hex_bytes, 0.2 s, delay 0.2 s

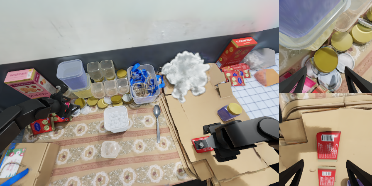R 288 537 74, -1 100 -1, -18 1 98, 79. L -337 571 270, 34 79 51, 82 2 -57, 70. Base. Camera 629, 0 86 50, 100 0 0

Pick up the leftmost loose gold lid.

8008008008008008003247FA8028A18008008004EB800800800
